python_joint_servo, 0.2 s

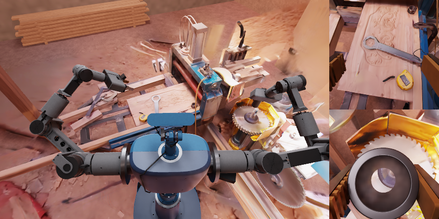R joints 30 9 -95 81 91 28, 428 -565 198, 52 -16 -84, -29 -96 0, 42. L joints -32 41 -85 -127 69 21, 481 219 282, 36 -67 -65, -88 -48 0, 65. Camera -321 27 992, 65 -1 -76, -2 -100 0
right.servo_j([0.525, 0.164, -1.650, 1.410, 1.582, 0.491])
right.gripper.move(0.042)
left.servo_j([-0.563, 0.721, -1.476, -2.223, 1.197, 0.359])
left.gripper.move(0.065)

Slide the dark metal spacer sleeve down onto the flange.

right.servo_j([0.452, 0.149, -1.577, 1.369, 1.510, 0.466])
right.gripper.move(0.000)
left.servo_j([-0.564, 0.728, -1.475, -2.223, 1.200, 0.357])
left.gripper.move(0.066)
